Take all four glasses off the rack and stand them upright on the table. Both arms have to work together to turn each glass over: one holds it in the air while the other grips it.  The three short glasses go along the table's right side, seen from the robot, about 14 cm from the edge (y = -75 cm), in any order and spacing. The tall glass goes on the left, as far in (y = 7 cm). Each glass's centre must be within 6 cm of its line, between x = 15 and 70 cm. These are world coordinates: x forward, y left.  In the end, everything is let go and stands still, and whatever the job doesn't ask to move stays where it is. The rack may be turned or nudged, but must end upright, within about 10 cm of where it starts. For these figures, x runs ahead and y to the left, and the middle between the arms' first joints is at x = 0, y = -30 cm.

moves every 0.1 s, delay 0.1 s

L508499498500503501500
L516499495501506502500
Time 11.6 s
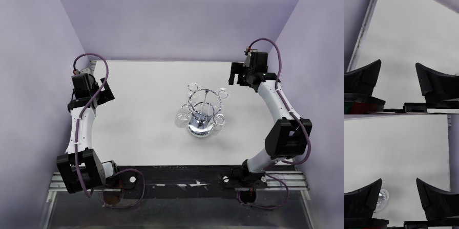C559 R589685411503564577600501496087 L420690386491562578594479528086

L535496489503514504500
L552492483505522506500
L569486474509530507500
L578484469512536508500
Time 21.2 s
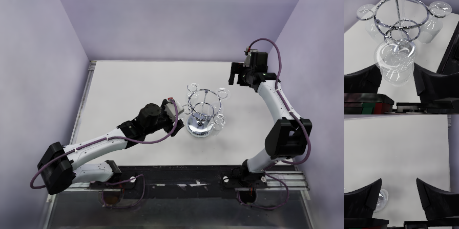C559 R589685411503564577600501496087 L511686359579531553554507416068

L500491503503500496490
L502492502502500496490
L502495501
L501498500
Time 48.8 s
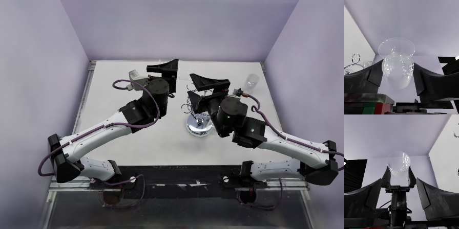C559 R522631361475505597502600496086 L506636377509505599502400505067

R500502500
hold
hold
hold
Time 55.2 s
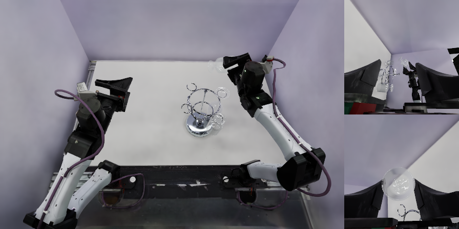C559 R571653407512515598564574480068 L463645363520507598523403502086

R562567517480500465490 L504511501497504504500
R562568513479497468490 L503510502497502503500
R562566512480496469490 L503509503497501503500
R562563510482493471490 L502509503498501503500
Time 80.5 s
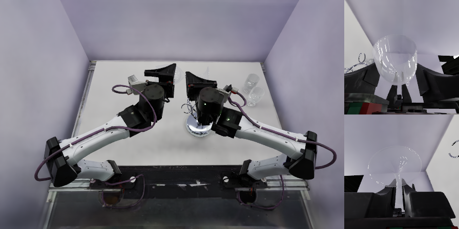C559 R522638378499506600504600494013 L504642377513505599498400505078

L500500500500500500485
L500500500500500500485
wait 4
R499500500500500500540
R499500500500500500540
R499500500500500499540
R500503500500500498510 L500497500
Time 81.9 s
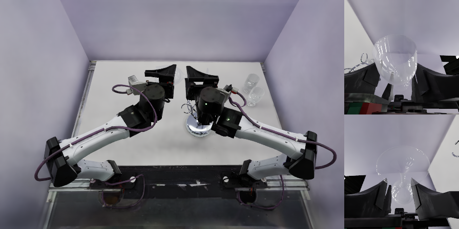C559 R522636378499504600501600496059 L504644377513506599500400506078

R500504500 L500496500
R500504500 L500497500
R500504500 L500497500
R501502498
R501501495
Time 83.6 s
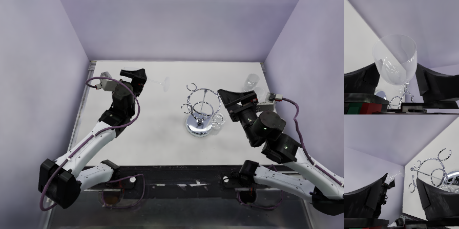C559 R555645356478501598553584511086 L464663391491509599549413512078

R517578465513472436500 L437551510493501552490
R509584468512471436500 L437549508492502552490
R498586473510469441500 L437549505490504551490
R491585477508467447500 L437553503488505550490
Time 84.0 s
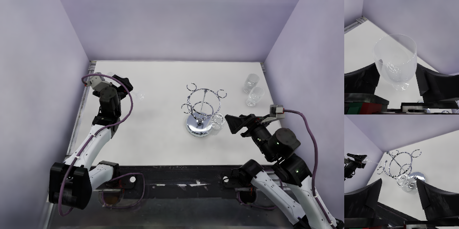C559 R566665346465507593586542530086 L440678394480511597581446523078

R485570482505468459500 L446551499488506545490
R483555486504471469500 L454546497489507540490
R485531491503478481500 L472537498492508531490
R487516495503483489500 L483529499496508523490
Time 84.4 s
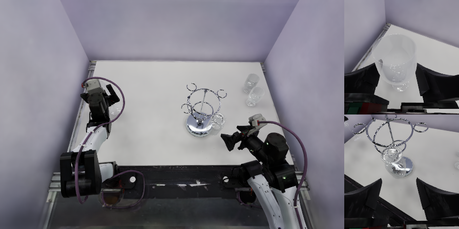C559 R566686341451523584587506549086 L419693393475517595595485528078

R491506498503490494500 L494522500499507515490
R494503501502494497500 L500519501501506510490
R496503502501496498500 L503515501502504506490
R497502503501497499500 L503513500503503504490
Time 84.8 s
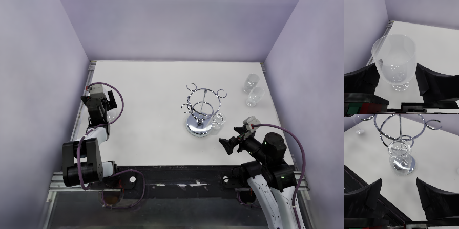C559 R564688340444524579582500558086 L416701393477518596597500524078

R497502503 L502511499502502503490
R497502503 L502509499502502502490
R498500503 L502508498
R498498503 L502508497
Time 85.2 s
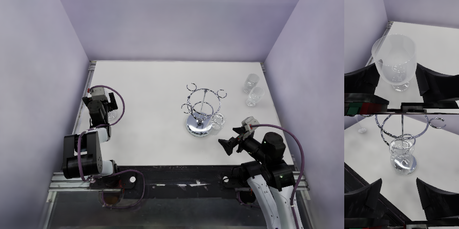C559 R563690340443526578580499560086 L416704394478515596597501523078

R499496502 L502508496
R500496502 L502508496
R501497502 L502508496
R501498501 L501508497
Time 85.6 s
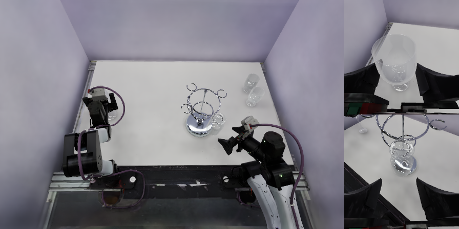C559 R563689340442525578580499560086 L416704394478514597598501522078

L501508497
L501508498
L500508498
L500507498
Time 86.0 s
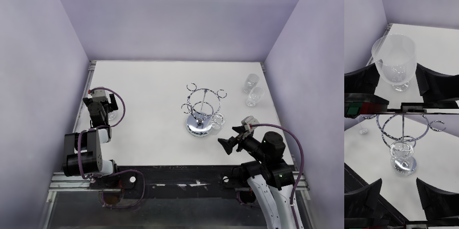C559 R563689340442524578580498560086 L417704394479512597598502521078

L500507498497500500490
L500507498497500500490
L500507498
L500507498
L500507498
L500507498
L500507498
L500506498
L500506498
L500506498
L500506498
L500506498
L500506498
L500506498
L500506498
L500506498
L500506498
R499501502 L500506498498500499514
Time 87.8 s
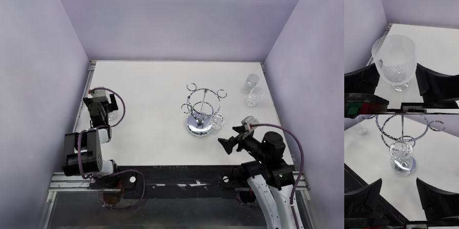C559 R563689340442524578580498560086 L417704394479512597598502521078

R498502505500501499500 L500506498498500499509
R494503512500502499500 L500505498498500499508
R491504519501503499500 L499487505505500500500
R488505528502505500500 L499467512512500502500
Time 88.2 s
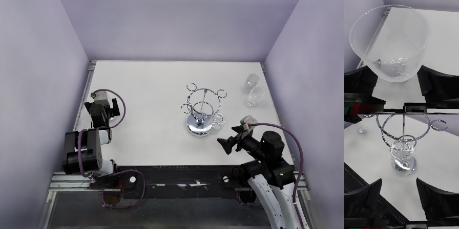C559 R561689341441526577579498561086 L417714390479526594598503521086

R489507534503508500500 L498464513514500502500
R487506535504508501500 L500463507514500502500
R486503534505507502500 L501463500513500502500
R487499530506506504500 L504464487511500502500
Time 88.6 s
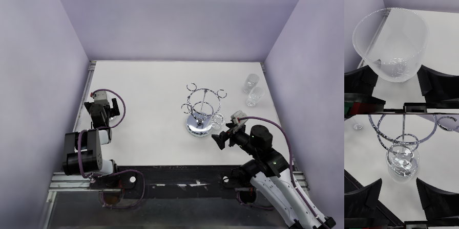C559 R557694348444530577580497560086 L417711390479523595598503521086

R488498527506504504500 L507473474507500501500
R490495520506503505500 L510489463
R491495515506501504500 L511502459
R494494509505501504500 L509512465495500499500
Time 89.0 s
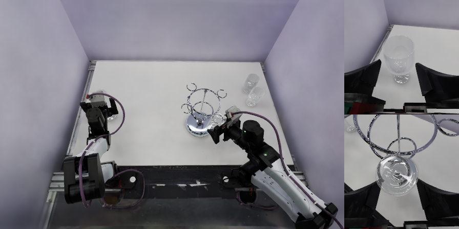C559 R554696355447530579582496556086 L418698383479510597598502521086

R495495505504500503500 L507517471494500498500
R497497503503500503500 L505521483493500498500
R497499502502500502500 L504521490493500498500
R498500501 L503518495494500499500
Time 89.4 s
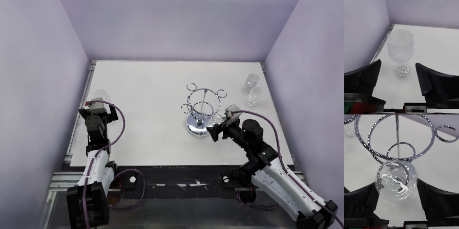C559 R554695357447527580583496556086 L419698376478510597598502522086

R498501501 L503515497496500499500
R498501500 L503511498
L503509498
L503507499
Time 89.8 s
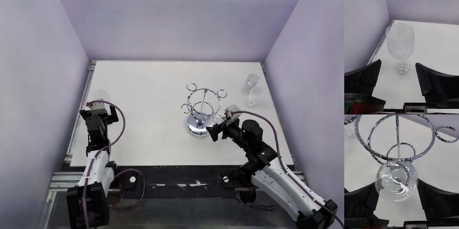C559 R553695357447526581583496556086 L419700375478514597598502522086

L502503500
hold
hold
L500498501
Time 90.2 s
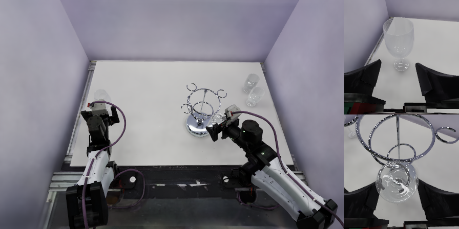C559 R553695357447525581583496556086 L420702375478516596598503521086

L500497501
L500498501
L500497501
L500498501
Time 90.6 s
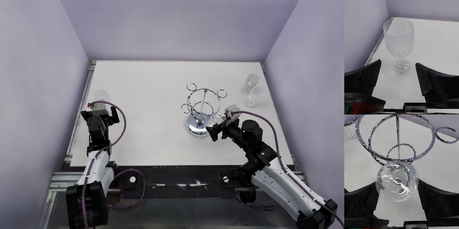C559 R553695357447525581583496556086 L420702375478515596598503522086

hold
hold
hold
hold
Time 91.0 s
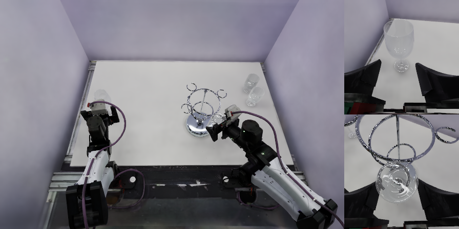C559 R553695357447525581583496556086 L420702375478514597598502522086

R500501500500500500468
R500501500500500500468
R500501500500500500477
R500501500500500500488
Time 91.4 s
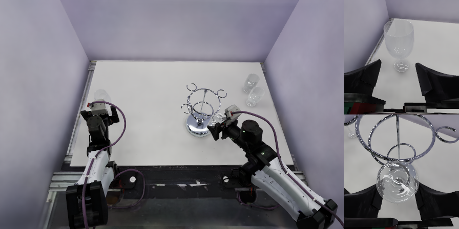C559 R553695357447525581583496556068 L420702375478514597598502522086

R500501500500500500488
R500501500500500500488
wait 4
R500499499
R499498499
R497497498
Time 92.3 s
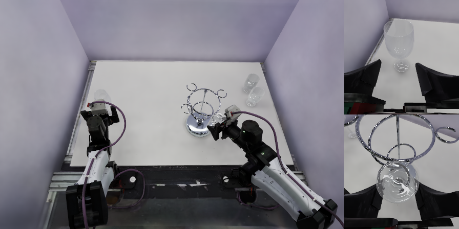C559 R553695357447525581583496556068 L420702375478514597598502522086

R496495498
R496493497
R497492497
R499491495
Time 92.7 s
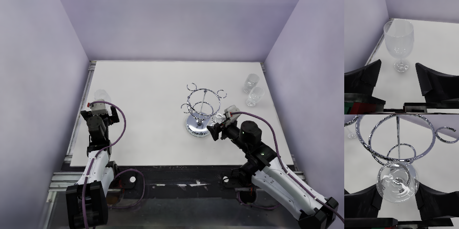C559 R552695357448525582584496555068 L420702375478514597598502522086

R500490492
R502489488
R504490485
R506489483
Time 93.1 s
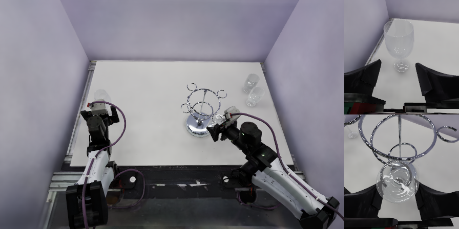C559 R552695355447525581583496555068 L420702375478514597598502522086

R508488483
R509487483
R509486484
R509486487
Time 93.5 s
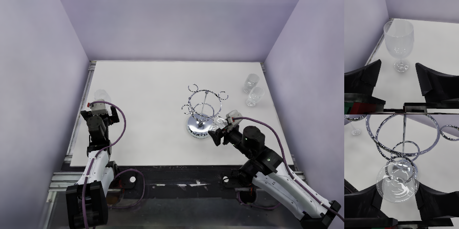C559 R553695350446526580582496557068 L420702375478514597598502522086

R508481491
R506480496502502502490
R504479498503502503490
R503478500503502504490
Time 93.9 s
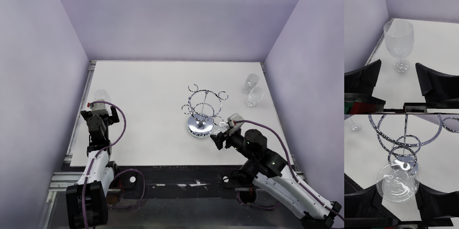C559 R555696346446529579582495557068 L420702375478514597598502522086

R502478500504501504490
R502478501504501504490
R501478501504501504490
R501479502504501504490
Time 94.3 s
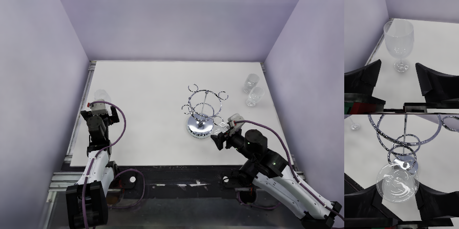C559 R556695346447529579582495557068 L420702375478514597598502522086

R500482502504501503490
R500490502502501502490
R499496501
R499498501
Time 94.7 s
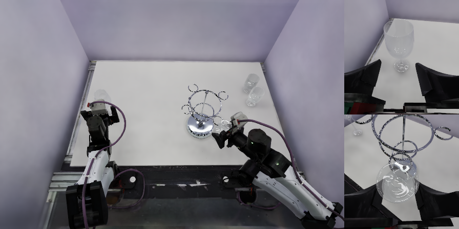C559 R556691346447526581583496556068 L420702375478514597598502522086

R499499501
R498499500
R498499500
R498499500
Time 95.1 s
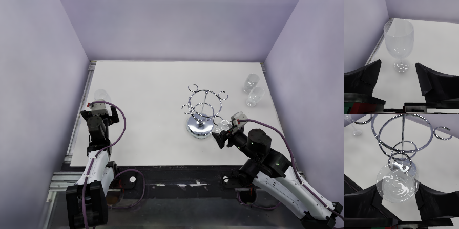C559 R556691346447526581583496555068 L420702375478514597598502522086

hold
hold
hold
hold
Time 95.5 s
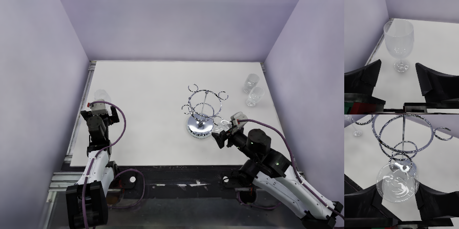C559 R556690346447525581583496556068 L420702375478514597598502522086

hold
hold
hold
R501501497
R503501494
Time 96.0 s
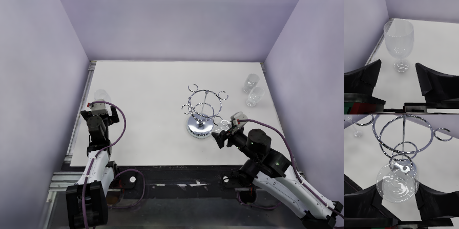C559 R556690346447525581583496556068 L420702375478514597598502522086

R499500485497497502490 L502496499501499498500
R496500478494496504490 L504492498502498497500
R483497469486493508490 L513478496506497490500
R473494465478492512490 L522464495509496484500
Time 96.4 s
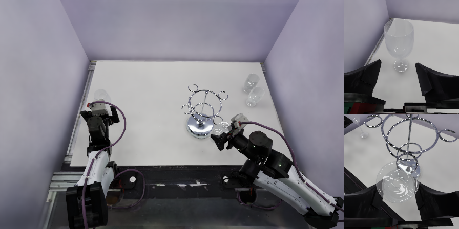C559 R553688342441523577580500560068 L421701374478514597598501522086

R461483471470497518490 L534446491514496474500
R452475479464503522490 L541431489517496466500
R448462498464513527490 L546425485516499458500
R446449513466522532490 L547428482513502454500
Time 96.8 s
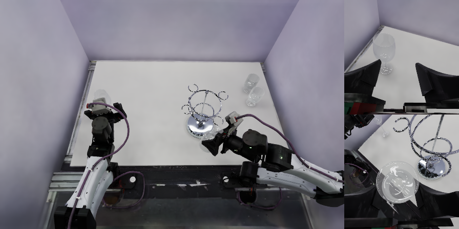C559 R539682332431532565572528563068 L434687372484503599596476516086

R454437535473531537490 L547433481508505452500
R460430549479537540490 L550438482505509452500
R471431562485540542490 L552438482502512452500
R481430571489542543490 L554437484499514453500
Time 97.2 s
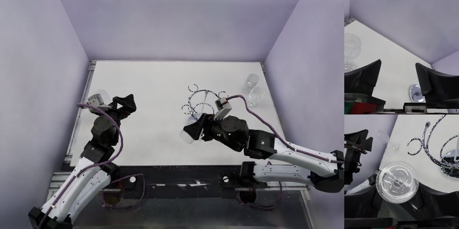C559 R521667341439532572571562533068 L453666367498497600576435500086

R491430576492542545490 L558439486495514455500
R497431575494541546490 L561440487493515456500
R503436566496536547490 L565446488490513459500
R507440559498532547490 L566450490488512461500
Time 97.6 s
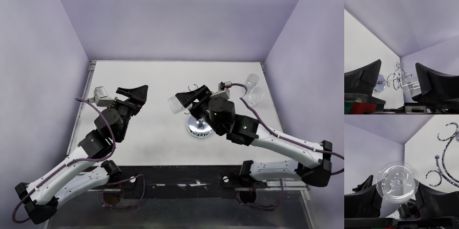C559 R514649362461519590548588503068 L475649363517498599541409491086

R510453544500525540490 L560459491488508467500
R512462533500519533490 L553466493488505472500
R512475519500512522490 L535476494490501479500
R512483512500508513490 L520480496493499484500
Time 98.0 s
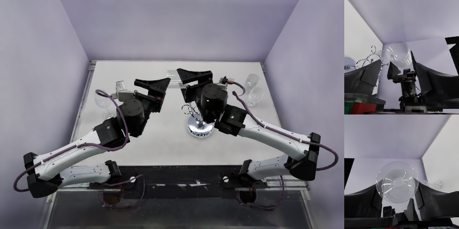C559 R514636375478508597512599495068 L498640360530504595514401500086

R511491507500505506490 L504484498496498489500
R509496506500503502490 L497487499498498494500
R508500505 L496489498499498497500
R507501505 L496489498
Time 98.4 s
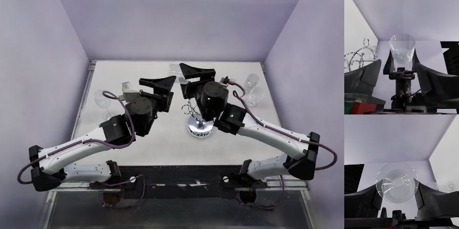C559 R515633377481505598503600495068 L502639359530506595504400505086

R506501503 L496489498
R503501501 L497490498
R502501500 L498492498
L499496499
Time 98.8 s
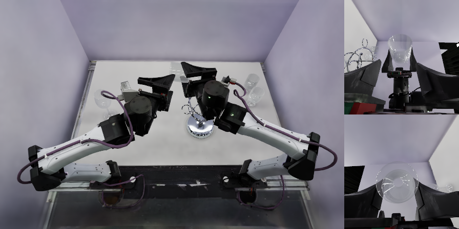C559 R516633378483505598503600495068 L502636359529506596502400505086

hold
hold
R500501498
hold
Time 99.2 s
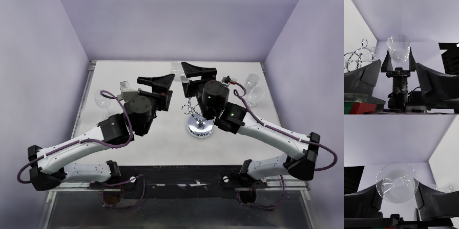C559 R517633378483506598504600495068 L502636359528506596503400506086

hold
R500499498
R501498499
R501498499
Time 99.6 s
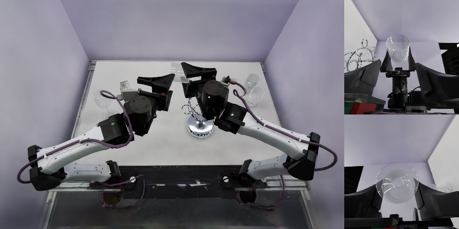C559 R517633378483506598504600495068 L501636359528506596503400506086

R500498499
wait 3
L501500503
L502500506
L505501515501499499500
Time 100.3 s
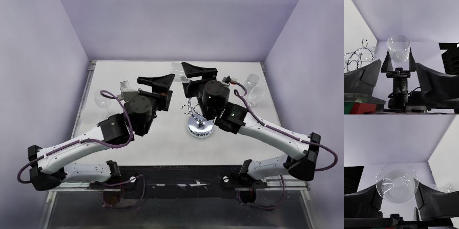C559 R517633378483506598504600495068 L502636359528506596503400506086

L506500522
L507499530501498497500
L508497533501499497500
L509494531502501496500
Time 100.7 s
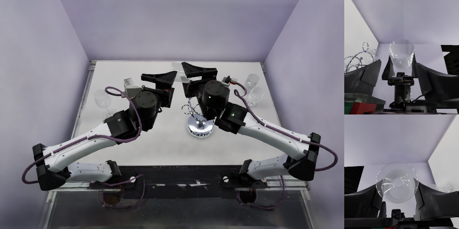C559 R517633378483506598504600495068 L504639365526508596504400507086

L508493529502502496500
L506492522502502496500
L505492517502502497500
L504493510502502497500
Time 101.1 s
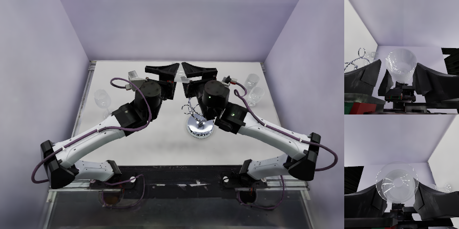C559 R517633378483506598504600495068 L506639374525508597503400507086

L502493506502502497500
L499493504502501498500
L498493503502501498500
L497493503
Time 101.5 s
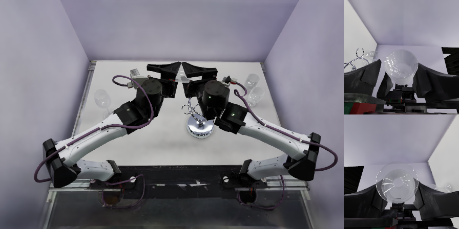C559 R517633378483506598504600495068 L507639375526508596503400507086

L498494503
L498495503
L499495501
L499497500
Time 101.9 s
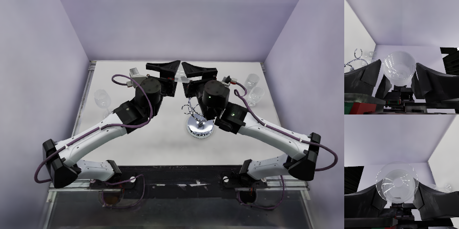C559 R517633378483506598504600495068 L507638376527506596501400506086

hold
hold
hold
hold
L499500500500499500469
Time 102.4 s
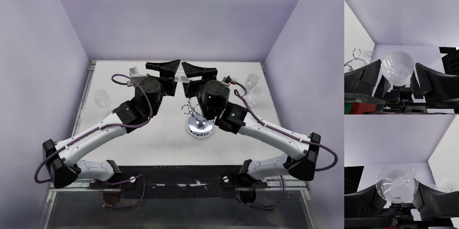C559 R517633378483506598504600495068 L507637376527506596501400506086

L499500500500499500469
L499500500500499500477
L500501500500500500487
L500501500500500500487
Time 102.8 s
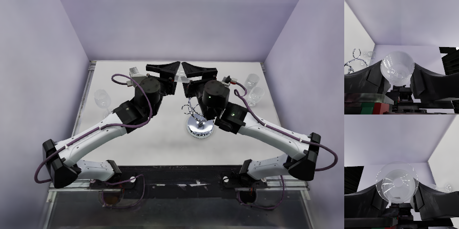C559 R517633378483506598504600495068 L507637376527505596501400505069

L500501500500500500487
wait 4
R500500500500500501520
R500500500500500501520
R500500500500500500517
R500507500
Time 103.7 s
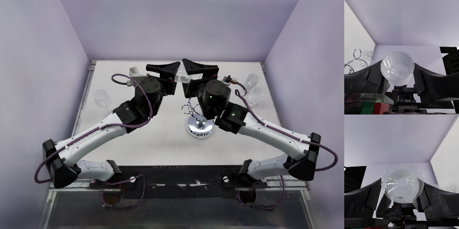C559 R517631378483504598501600496086 L507637376527506596502400505069

R500508500498500497500
R500508500498500497500
R500508500498500497500
R500508500498500497500
R500508500498500497500
R501507497
